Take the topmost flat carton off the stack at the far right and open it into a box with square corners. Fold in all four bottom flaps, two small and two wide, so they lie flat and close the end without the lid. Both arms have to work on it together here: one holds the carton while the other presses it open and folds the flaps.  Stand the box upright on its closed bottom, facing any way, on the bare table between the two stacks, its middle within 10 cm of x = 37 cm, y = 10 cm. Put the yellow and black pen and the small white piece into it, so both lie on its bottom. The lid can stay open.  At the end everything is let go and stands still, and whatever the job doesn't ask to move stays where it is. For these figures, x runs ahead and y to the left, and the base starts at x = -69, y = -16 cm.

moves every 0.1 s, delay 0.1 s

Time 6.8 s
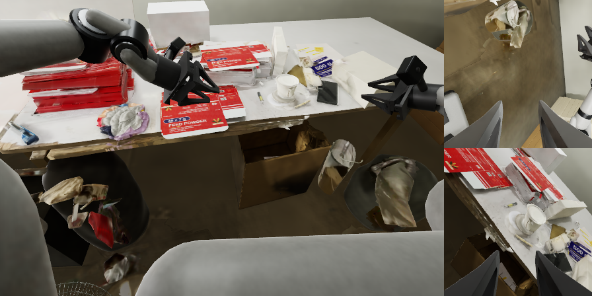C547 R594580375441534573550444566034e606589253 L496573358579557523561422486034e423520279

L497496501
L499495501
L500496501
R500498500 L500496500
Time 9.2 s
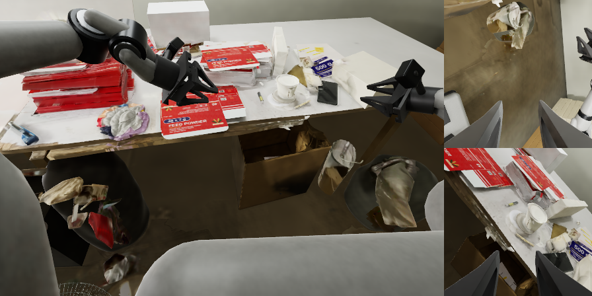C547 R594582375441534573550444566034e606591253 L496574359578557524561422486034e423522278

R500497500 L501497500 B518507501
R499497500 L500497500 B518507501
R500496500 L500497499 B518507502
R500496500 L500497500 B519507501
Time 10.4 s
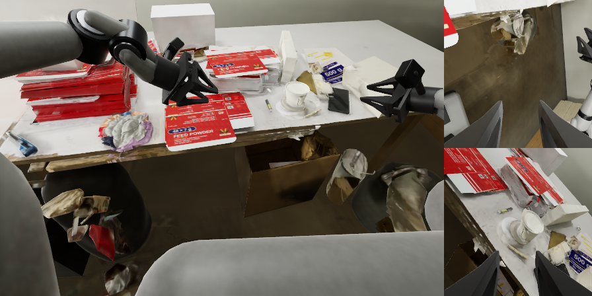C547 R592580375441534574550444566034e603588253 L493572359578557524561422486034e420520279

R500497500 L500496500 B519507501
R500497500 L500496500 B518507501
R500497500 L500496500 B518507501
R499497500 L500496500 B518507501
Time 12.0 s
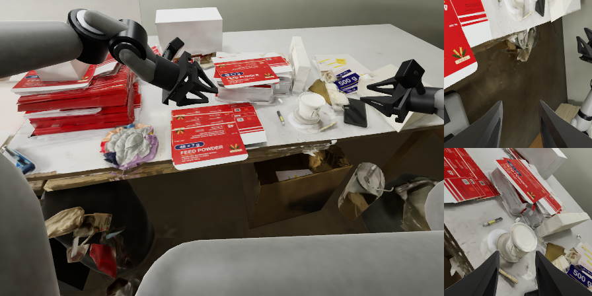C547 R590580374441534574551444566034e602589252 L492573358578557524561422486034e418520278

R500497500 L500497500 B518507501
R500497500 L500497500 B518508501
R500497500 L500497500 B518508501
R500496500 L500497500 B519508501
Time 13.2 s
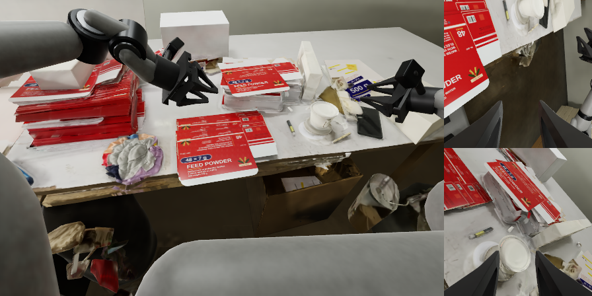C546 R594577376442534574551444566034e605586253 L495570360579557523561422486034e421517280

R500497500 L500497500 B519507501
R500497500 L501497500 B519507501
R500496500 L500496500 B519508501
R500496500 L500497499 B518508501
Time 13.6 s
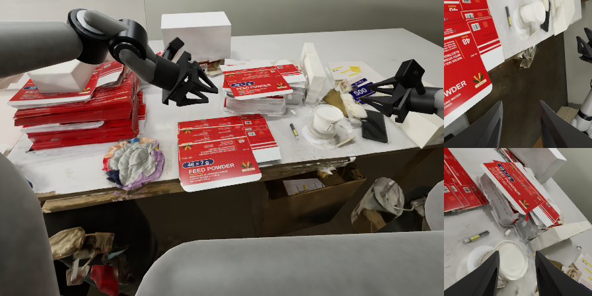C547 R593579376441534574550444566034e605588254 L495572360578557524561422486034e421519280

R500497500 L500496500 B518508501
R500497500 L500497500 B518507501
R500497500 L500497500 B518507501
R500497500 L500496500 B519507502
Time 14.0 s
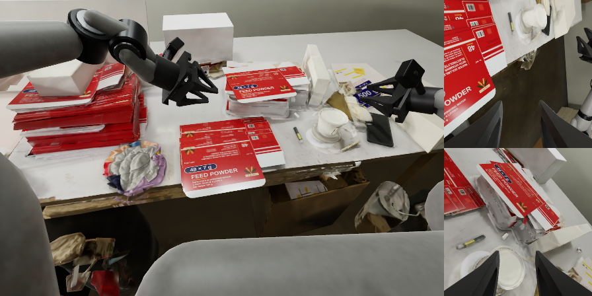C547 R599579378441534574551444566034e610588256 L500571362579557523561422486034e427519282

R500497500 L500497500 B519507502
R500496500 L501497500 B519507501
R500497500 L501497500 B518507501
R500497500 L500497500 B518507501
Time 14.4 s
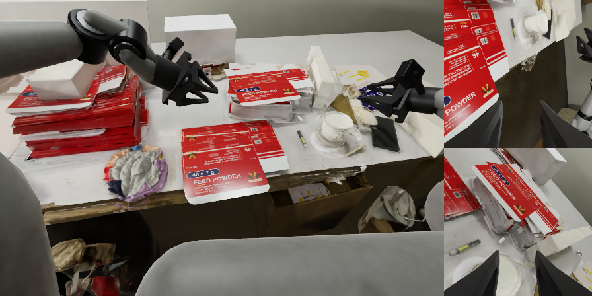C547 R593580374441534573550444566034e605588252 L495572358578557524561422486034e421519278

R500497500 L500497500 B518507501
R500496500 L500497500 B518507501
R500497500 L500497500 B518508501
R500497500 L500497500 B518508501
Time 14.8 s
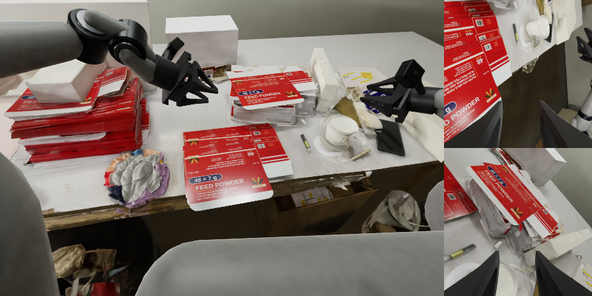C547 R590580375441534574551444566034e601589252 L492573359578557523561422486034e418520279

R500497500 L500496500 B519508501
R500497500 L500497500 B519507502
R500497500 L500496500 B519507501
R500497500 L500496500 B519507501
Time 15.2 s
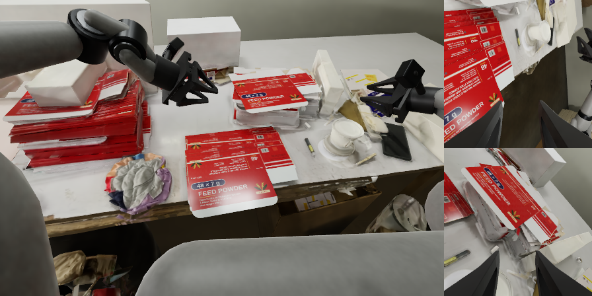C546 R593578379441534573550444566034e605587256 L495571362578557524561422486034e422518282

R500497500 L500497500 B518507501
R500497500 L500496500 B518507501
R500497500 L500497500 B518507502
R500497500 L500497500 B518507502
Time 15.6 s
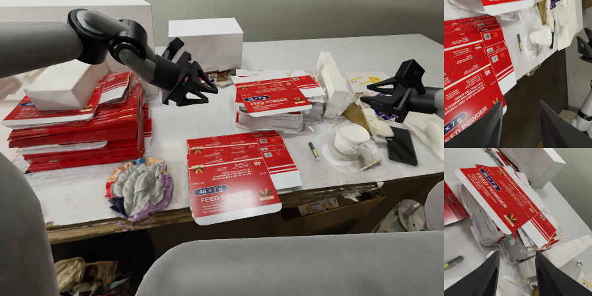C547 R592578376440534573549444567034e606586254 L494570358578557525561422487034e422517277

R500497500 L501496500 B518507501
R500497500 L500496500 B518507501
R500496500 L500496500 B518507501
R500497500 L500496500 B519507501
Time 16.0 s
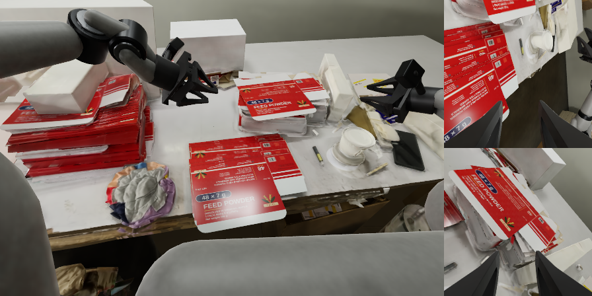C547 R592580376441534573550444566034e604589254 L494573360578557524561422486034e421520279

R500497500 L501497500 B519508501
R500497500 L501497500 B519508501
R500497500 L500496500 B519508501
R500497500 L500497500 B518507502
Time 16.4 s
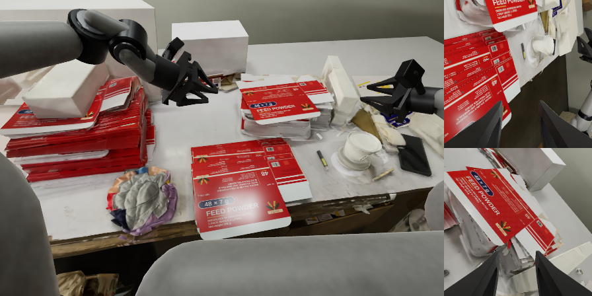C547 R593579372441534573550444566034e605587249 L495571355578557524561422486034e422519275

R500497500 L500496500 B518507502
R500497500 L500497500 B518507501
R500496500 L500497500 B518507501
R500497500 L500496500 B518507501
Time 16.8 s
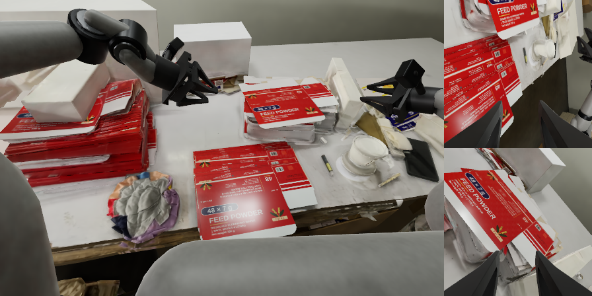C547 R592578377441534573550444566034e604586255 L493570360578557524561422486034e420518280

R500497500 L500496500 B518507501
R500496500 L501497500 B518507501
R500497500 L501497500 B519507501
R500497500 L500497499 B519507501
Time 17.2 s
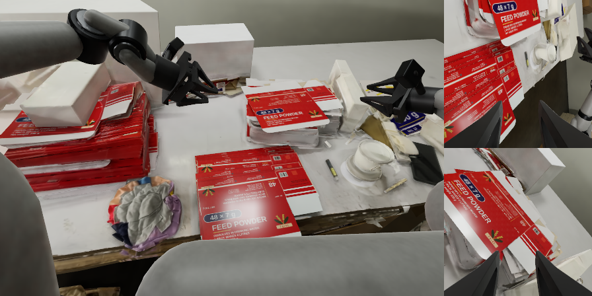C547 R594580375441534573550444566034e607589253 L496573358578557524561422487034e423520277

R500497500 L500497500 B519508502
R500497500 L500497500 B519508502
R500497500 L500497500 B518508501
R500497500 L500496500 B518507501
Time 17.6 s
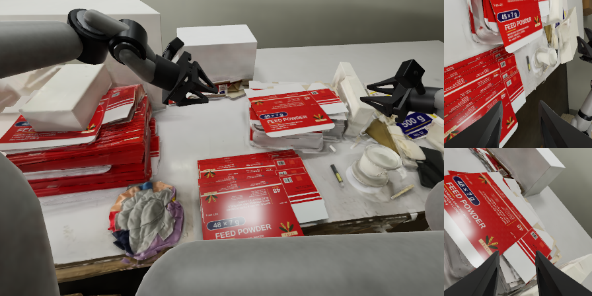C548 R594578376441534573550444566034e606587253 L495571359578557524561422487034e423518278

R500497500 L500497500 B518507501
R500497500 L500497500 B518507501
R500497500 L500497500 B519507501
R500497500 L500496500 B519507501
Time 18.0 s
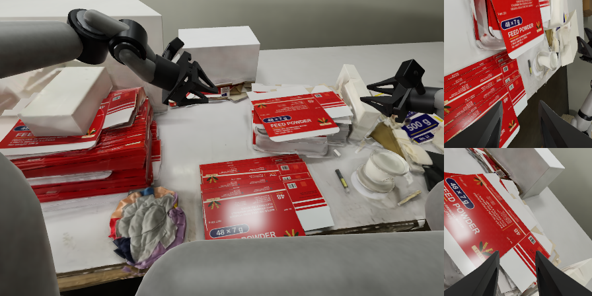C547 R597581375442534574551444565034e607590253 L499574360579557523561422485034e424521281

R500497500 L500497500 B519507502
R500497500 L500497500 B518507502
R500497500 L500497500 B518507501
R500497500 L500496500 B513506501
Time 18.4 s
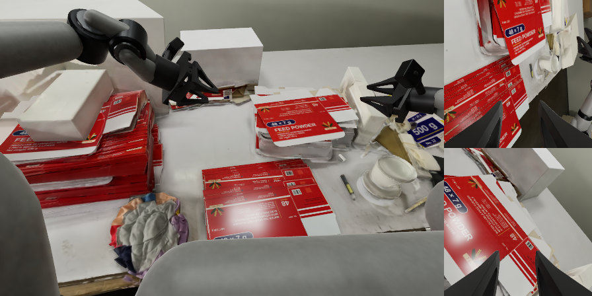C546 R593579378441534574551444566034e605588255 L495572362578557523561422486034e422519282

R500497500 L500496500 B509504500
R500497500 L500497500 B505503500
R500497500 L501497500
R500497500 L501497499
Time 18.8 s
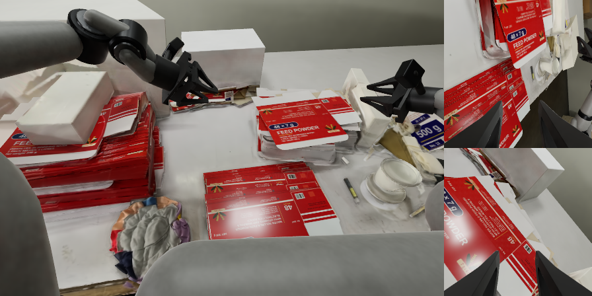C547 R595576374441534573550444566034e606585252 L496569358578557524561422486034e422517277

R500497500 L500497499
R505497501501501501500 L512505498501496496500
R509496502503502501500 L524513497502492493500
R512496502504503501500 L528521493500490492500
R513496502504503501500 L526525492499490491500
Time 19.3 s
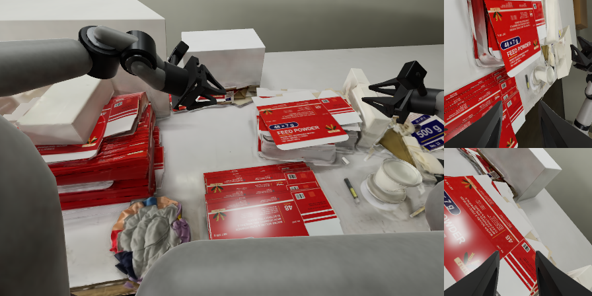C547 R597577374442531575552443564034e606586252 L505572358580550533556418488034e421523277

R514496502504503501500 L526524493500490491500
R514496503504503501500 L527520495501491492500
R513495502505503501500 L530518494502491491495
R514495502505503501500 L532517493502491491495
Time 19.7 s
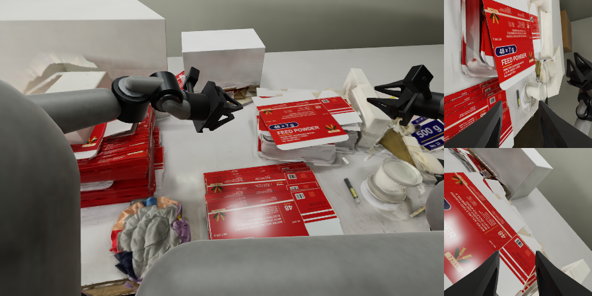C547 R602578375444526579556442559034e605587252 L514581358579539547547412495032e420534278

R513494503505502501500 L532517492501492491500
R513494503504503501500 L532517493502492491500
R513493503505503501500 L533517493502491490500
R513494503505502501500 L532516492502492490500e516544504
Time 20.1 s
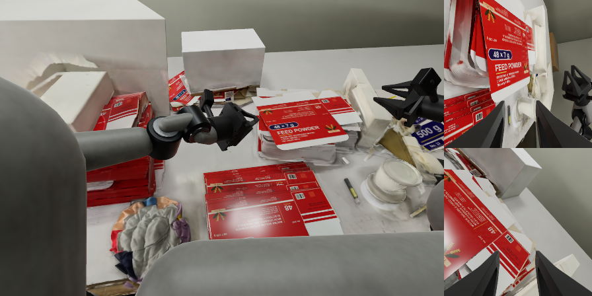C547 R606577376446521582559440554034e604588253 L526590356576529559537407498029e423547280

R509495502503502501500 L521507494501496494500e510530500
R505495502 L517507495500496495500
R505495502503501501500 L515505499502494495500
R506494502503501501500 L518507496501495495500
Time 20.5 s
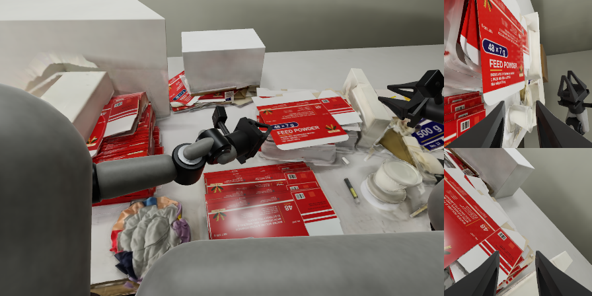C547 R610577377447517583560439551034e603588253 L533594355573521565529404498029e428559281

R506496502502502501500 L515508494500497496500
R504495502 L512503498501497497500
R503494502502501500500 L510501498502497497500
R503495502 L509502497501498497500
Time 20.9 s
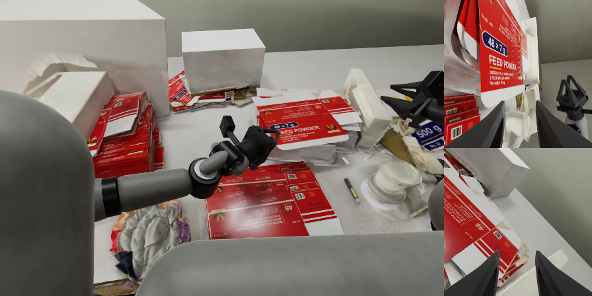C547 R611577377449515584562438549034e603588254 L538597354570517569525403499029e432565282

R503496501 L507502498501498498500
R503496501502501500500 L507501499501498498500
R503495501 L507500498501498498500
R503495501 L506500498
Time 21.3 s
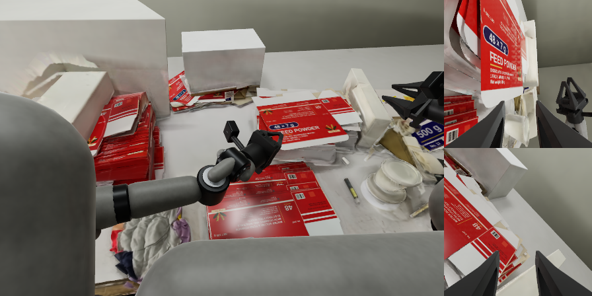C547 R612577377449514585562438548034e603588254 L540599354569515571523403499029e434568282

R501495501 L504498498
R500495501 L502497499
R500495501 L501496499
R500495501 L501497499
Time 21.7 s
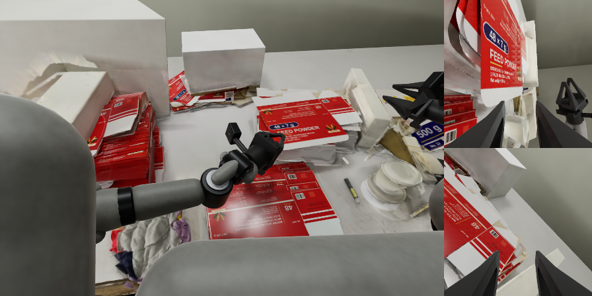C547 R613577377449514585562438547034e603588254 L541599354569515571522403499029e436570282

R500495501 L501497499
R500496501 L501497499
R501497501 L500497499
R500497500 L500497500
R500497500 L500497500
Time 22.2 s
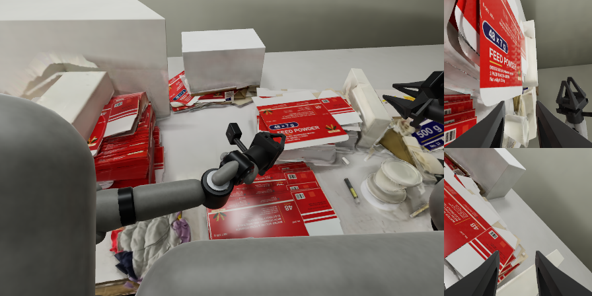C547 R613577377449514585562438547034e603588255 L542599354569514571522402498029e436571281

R500497500 L500497500
R500497500 L500497500
R500496500 L500497500
R500497500 L500497500
R500497500 L500497500
R500496500 L500497500
R500497500 L500497500
R500497500 L500497500
R500497500 L500497500
R500497500 L500497500
R500497500 L500497500
R500497500 L500497500
R500497500 L500497500
R500497500 L500497500
R500497500 L500497500
R500497500 L500497500
R500497500 L501511502499499491500
R500497500 L503522503498499484500
R500497500 L501524500496499489500
R500497500 L506514503497499492500
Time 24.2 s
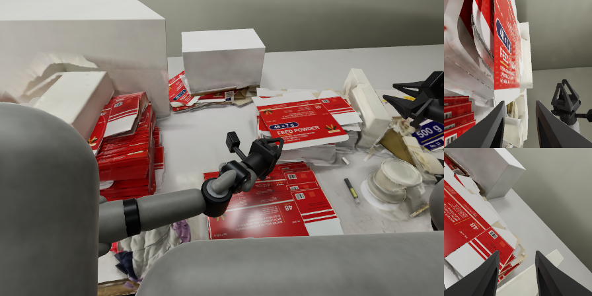C547 R613577377449514585562438547034e603588255 L541609354569507572510400500029e438576279

R500497500 L511504509499499490500e515518493
R500497500 L509505508499499492500e514517493
R500497500 L508504503498500496500
R500497500 L509497505
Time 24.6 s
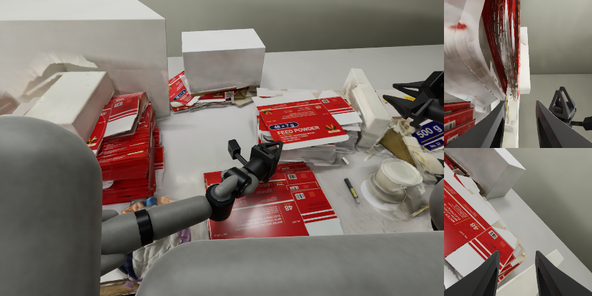C547 R613577377449514585562438547034e603588255 L544611357568500574500400500029e442582277

R500497500 L509492508
R500497500 L506493508
R500497500 L505493507
R500497500 L506495507
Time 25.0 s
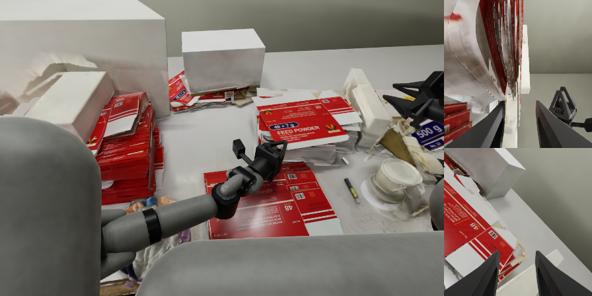C547 R613577377449514585562438547034e603588255 L547610359568499573499400500029e445584278

R500497500 L506494507e507503500
R500497500 L504495505e506503499
R500497500 L502497502499500500471
R500497500 L502498499499501501471
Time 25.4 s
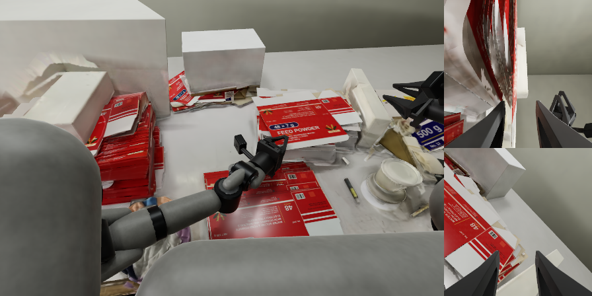C547 R613577377449514585562438547034e603588255 L548609362568498574498400499015e447585278

R500497500 L501498499499501501485
R500497500 L501497499
R500497500 L501497500
R500497500 L500497500
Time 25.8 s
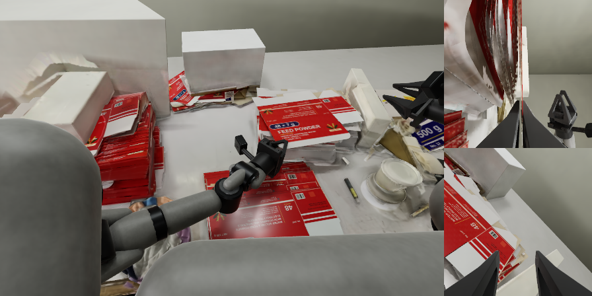C547 R613577377449514585562438547034e603588255 L549609362568500573499400500002e447585278

R500497500 L500497500
R500497500 L500497500
R500497500 L500497500
R500497500 L500497500
R500497500 L500497500
R500497500 L500497500
R500497500 L500497500
R500497500 L500497500
R500497500 L500497501
R500497500 L500497500
R500497500 L500496500
R500497500 L499497500
R500497500 L500497500
R500497500 L500497501
R500497500 L500497501
R500497500 L500496500
R500497500 L500497500
R500497500 L500497500
R500497500 L500497500
R500497500 L500497500
R500497500 L500497500
R500497500 L500497500
R500497500 L500497500
R500497500 L500497500
R500497500 L500497500
R500497500 L498481505498502500499
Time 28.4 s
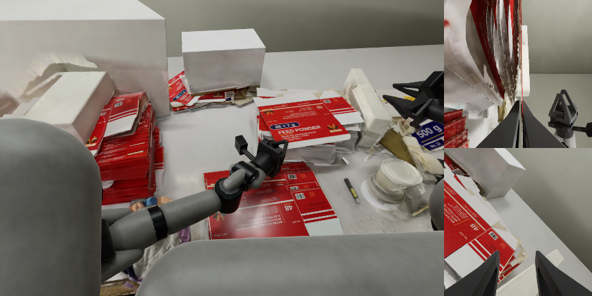C547 R613577377449514585562438547034e603588255 L549609362568500573499400501002e447584279

R500497500 L496465511496505500499
R500497500 L495453517496505500499
R500497500 L493455519496505500499e495489508
R500497500 L496459514495506500499e499493506
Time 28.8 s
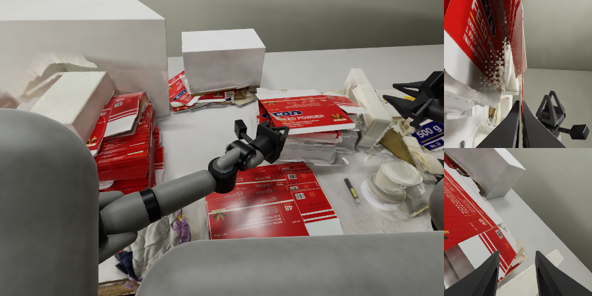C547 R614578378450514585563438547034e604590255 L549597368574505567500400506002e445581284

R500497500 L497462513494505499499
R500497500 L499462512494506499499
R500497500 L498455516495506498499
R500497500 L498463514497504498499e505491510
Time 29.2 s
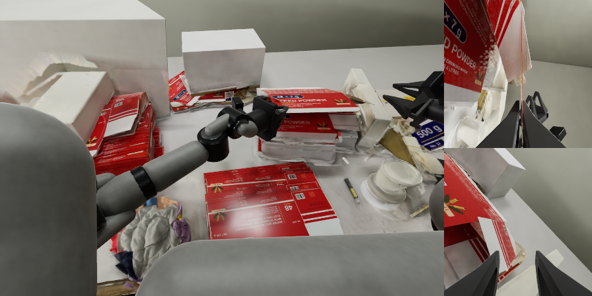C547 R614578378450514585563438547034e604590255 L546583374579509561500401516002e445578287

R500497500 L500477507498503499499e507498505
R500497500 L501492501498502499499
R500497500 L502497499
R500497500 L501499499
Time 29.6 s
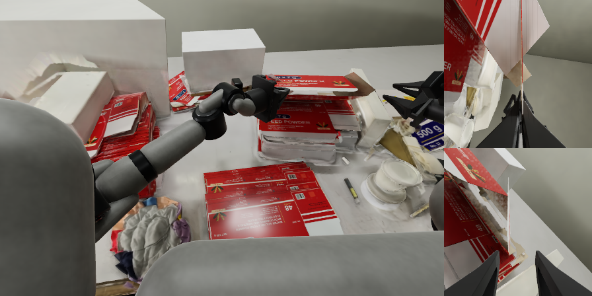C547 R614578378450514585563438547034e604590255 L546577376581509558499401516000e446576290

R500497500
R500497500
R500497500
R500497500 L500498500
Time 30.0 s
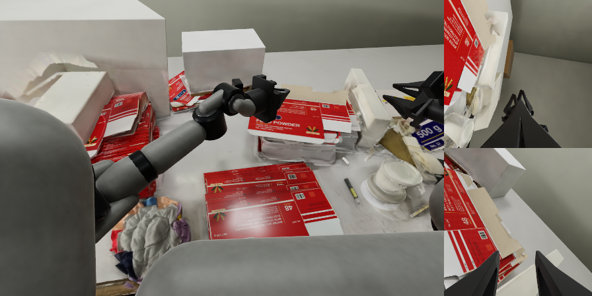C547 R614578378450514585563438547034e604590255 L546577376581509558499401516000e446576290

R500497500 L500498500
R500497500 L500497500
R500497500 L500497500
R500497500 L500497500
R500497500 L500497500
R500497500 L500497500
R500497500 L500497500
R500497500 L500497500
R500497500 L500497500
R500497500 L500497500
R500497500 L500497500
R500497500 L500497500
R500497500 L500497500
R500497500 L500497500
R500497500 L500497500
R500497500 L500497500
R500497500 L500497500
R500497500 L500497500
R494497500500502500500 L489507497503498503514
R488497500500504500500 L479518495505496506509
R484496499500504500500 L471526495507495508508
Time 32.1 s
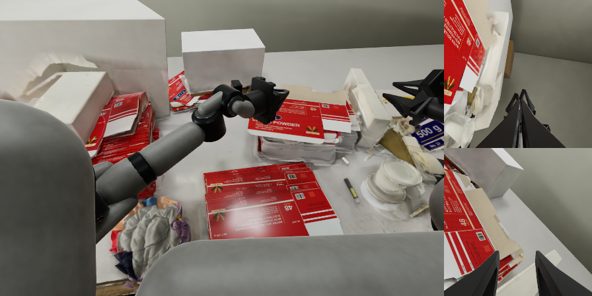C547 R613577379451513586563437545034e603590255 L544579375580509559500401515006e445577288

R492502498499503501500 L480518496504497505500
R492502498499503500500 L481516495505497505508
R489500499499505500500 L478517494507496506508
R485498498500505500500 L476520493507496507505
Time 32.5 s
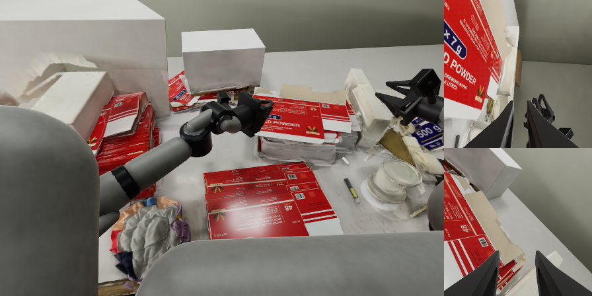C547 R607577378456513589566437541034e601593252 L535588372576511564509401506017e438577282

R491500498500503500500 L481518495504497505500
R493501498499502500500 L485513496504498504509
R493501499499503501500 L487508496504498503509
R491500499 L489507496504498503505
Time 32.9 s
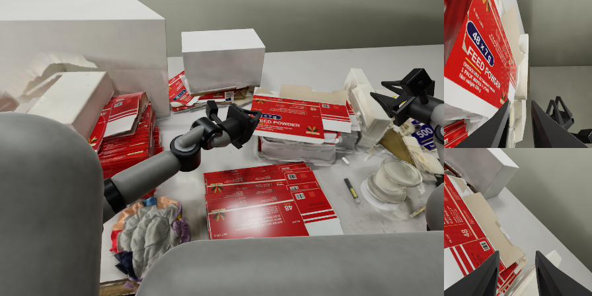C547 R604576378460512591567437538034e599594250 L528595370572513568515401503025e434577278

R494501499499502500500 L489508497503498503500
R496501499 L492504497503499502500
R495500499 L494502498503499502500
R496501500499501501500 L494502498502499502500
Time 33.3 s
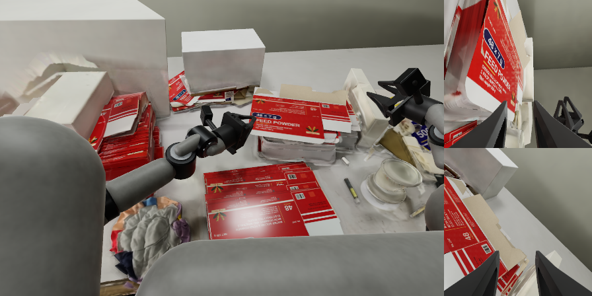C547 R602576378461512591568437537034e599595249 L525599370570514570519402501025e432577276

R496501500 L495502498e495491499
R496500499500501500500 L494502498503499501500e495490500
R496500499 L495500499503499502500
R497501499 L495498502
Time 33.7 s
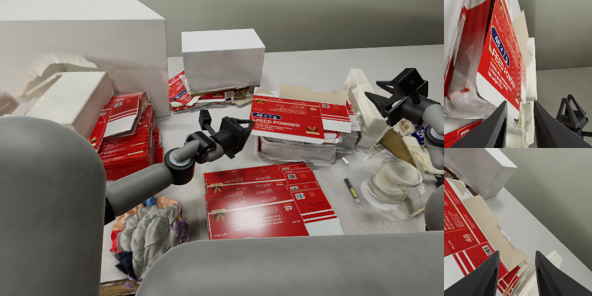C547 R601576378463512592569437536034e598596249 L524601368570514571520402499025e431576275

L498497501
L498497500
L498497500
L499497501
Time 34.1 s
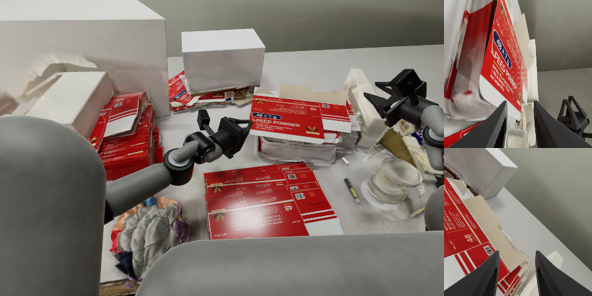C547 R601577378463512592569437536034e598596249 L523601368569514571521402499025e430575275

R500498500 L500496501
R500497500 L500496501
R500497500 L500496500
R499497500 L500497500
R500497500 L500497500
R500497500 L500497500
R500497500 L500497500
R500497500 L500497500
R500497500 L500497500
R500497500 L500497500
R500497500 L500497500
R500497500 L500497500
R500497500 L500497500
R500497500 L500497500
R500497500 L500497500
R500497500 L500497500
R500497500 L500497500
R500497500 L500497500
R500497500 L500497500
R500497500 L500497500
R500497500 L502512502499500492500
R500497500 L503523504498499485500
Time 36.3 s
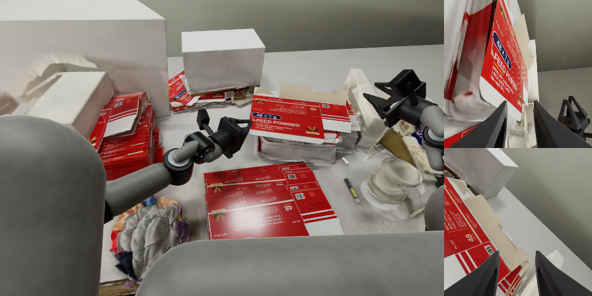C547 R601577378463512592569437536034e598596248 L523601369569510571518402496025e431577274

R500497500 L503526501496499488500
R500497500 L508515504497500490500
R500497500 L510507509499500491500
R500497500 L508505510499499492500e518516498
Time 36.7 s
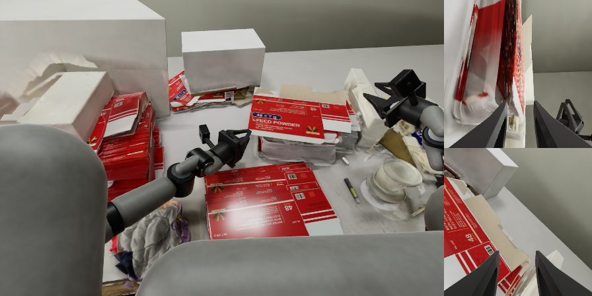C547 R601577378463512592569437536034e598596248 L524611372569502572504400499025e436583273

R500497500 L509502506498500495500e515513498
R500497500 L510499504
R500497500 L510496505
R500497500 L508496506
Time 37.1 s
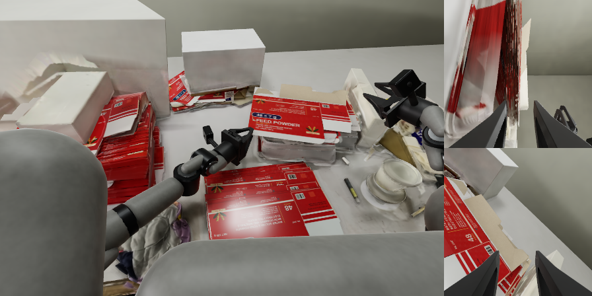C547 R601577378463512592569437536034e598596248 L527612374569499573498400500025e441587274

R500497500 L506496505
R500497500 L506496505
R500497500 L506496505
R500497500 L506496504e507502500
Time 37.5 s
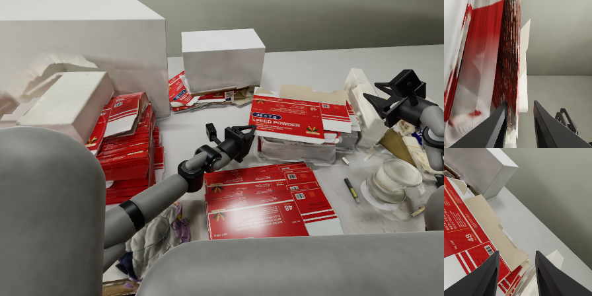C547 R601577378463512592569437536034e598596248 L529611377569499573498400500025e443587276

R500497500 L503497501500500501475e505502498
R500497500 L501498500500500500475
R500497500 L500500499499500500489
R500497500
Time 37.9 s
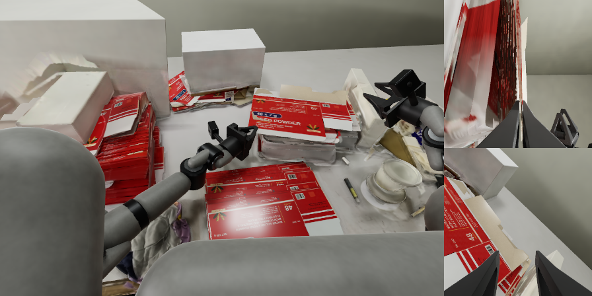C547 R601577378463512592569437536034e598596248 L530611377569499572499400499002e444588276

R500497500
R500497500
R500497500 L500498499
R500497500 L500498500
